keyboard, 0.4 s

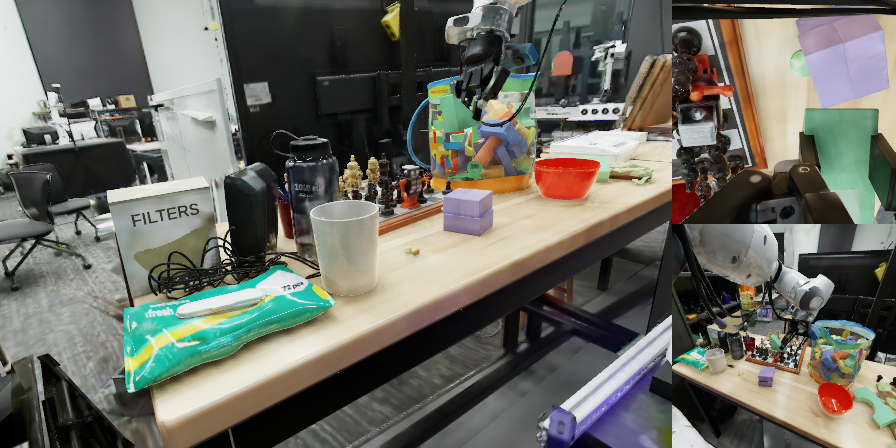R 277 55 801, -31 89 -33, 51 -14 -85, 31. Camera 271, -3 32 95, 100 8 0

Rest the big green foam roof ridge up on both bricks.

> a7 f40 s33 q10 j4 x31
